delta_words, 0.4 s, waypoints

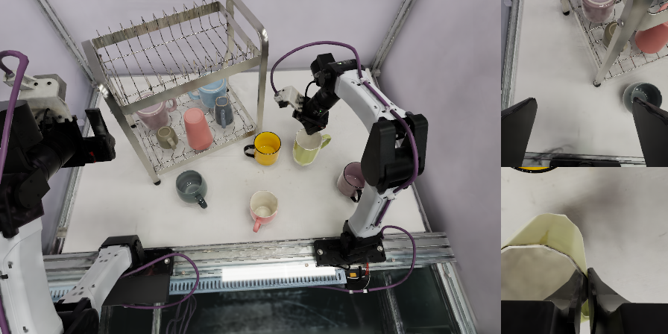R 185 723 519, -35 94 6, 22 2 98, 6. L -337 490 324, -9 52 85, 100 0 10, 90. Camera 857, 0 88 47, 100 0 0

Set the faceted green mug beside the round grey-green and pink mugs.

R left 1 up 14 away 1 tipaway 1 tipleft 1 close 6 L right 0 open 1
